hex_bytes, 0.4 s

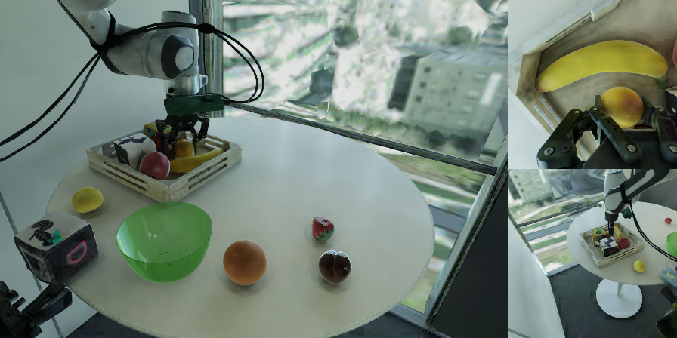R -177 392 784, -2 100 2, -90 -1 -44, 56. Camera 430, 2 49 87, 100 -4 0

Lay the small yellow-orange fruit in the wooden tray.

8118178128008008003EB
